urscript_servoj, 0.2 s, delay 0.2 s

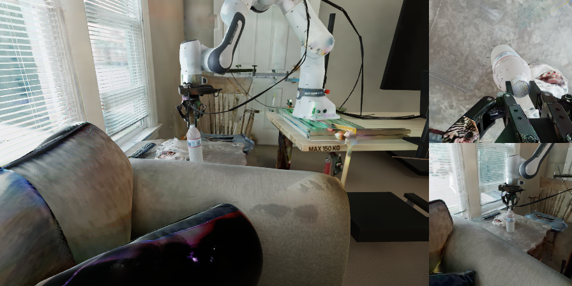R joints -11 35 24 -117 -27 146 107, 577 142 197, 0 0 -100, 96 27 0, 28. Camera 491 1132 469, -2 -94 -34, -100 2 0
servoj([-0.1988, 0.6141, 0.4243, -2.0342, -0.4695, 2.5493, 1.8666])
rq_move(173)

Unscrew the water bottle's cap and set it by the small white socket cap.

servoj([-0.2355, 0.5358, 0.4701, -2.0572, -0.4212, 2.4975, 1.8357])
rq_move(255)
